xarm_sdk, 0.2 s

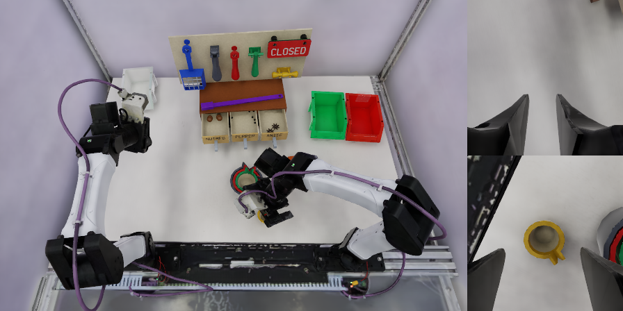R 128 -58 86, -26 43 -86, 86 51 -1, 83. L 311 308 201, 68 -18 -71, -26 -97 0, 28. Camera -166 14 957, 49 3 -87, 1 -100 -3
right.set_servo_cartesian([127.9, -57.7, 86.1, -179.6, -30.4, 120.2])
right.set_gripper_position(837)
left.set_servo_cartesian([311.4, 307.9, 200.7, 179.9, -45.1, -14.7])
left.set_gripper_position(281)

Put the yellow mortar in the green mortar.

right.set_servo_cartesian([129.3, -58.6, 73.2, -180.1, -30.2, 120.0])
right.set_gripper_position(836)
left.set_servo_cartesian([311.6, 308.1, 201.0, 179.8, -45.1, -14.6])
left.set_gripper_position(283)
